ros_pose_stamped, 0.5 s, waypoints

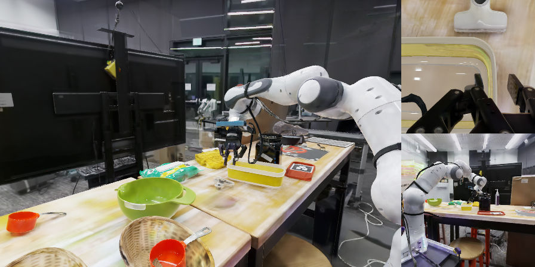R 633 -60 51, -31 49 -81, 91 41 -10, 37. Camera -24 605 361, 78 -59 -18, -60 -80 1
pose: {position: {x: 0.6331, y: -0.0596, z: 0.0506}, orientation: {x: -0.529, y: -0.791, z: -0.125, w: 0.280}}
gripper: {position: 0.0368}

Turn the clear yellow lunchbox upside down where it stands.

pose: {position: {x: 0.6302, y: -0.0578, z: 0.0502}, orientation: {x: -0.531, y: -0.794, z: -0.128, w: 0.269}}
gripper: {position: 0.0000}
